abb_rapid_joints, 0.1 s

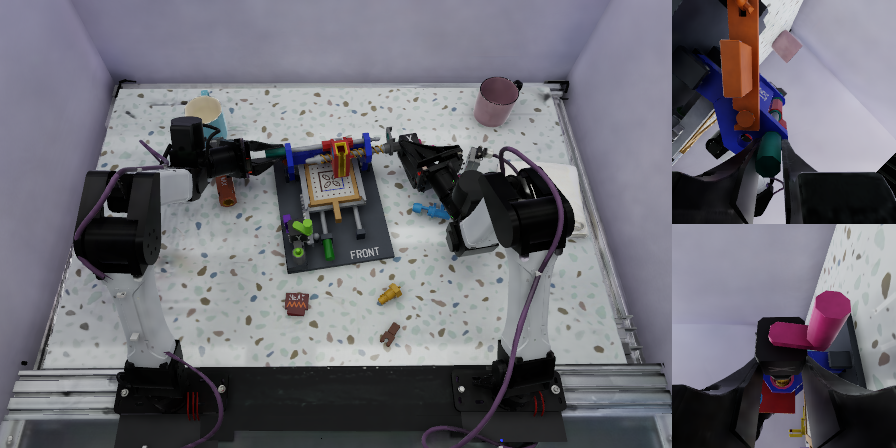R joints 10 127 44 84 -14 90, 481 -143 97, 92 40 2, 2 1 -100, 36. L joints -3 116 63 19 50 -103, 458 127 116, 49 -80 -35, 69 11 72, 18. Camera -168 10 949, 48 0 -88, -1 -100 0
T_ROB_R: MoveAbsJ [9.9,126.8,44.2,83.9,-13.5,90.0], vmax, fine, tool0;
T_ROB_R: g_MoveTo 36.0;
T_ROB_L: MoveAbsJ [-3.5,115.8,63.1,19.5,50.2,-103.0], vmax, fine, tool0;
T_ROB_L: g_MoveTo 17.7;

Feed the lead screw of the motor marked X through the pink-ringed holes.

T_ROB_R: MoveAbsJ [11.5,126.4,42.7,85.3,-13.1,89.7], vmax, fine, tool0;
T_ROB_R: g_MoveTo 0.0;
T_ROB_L: g_MoveTo 0.0;
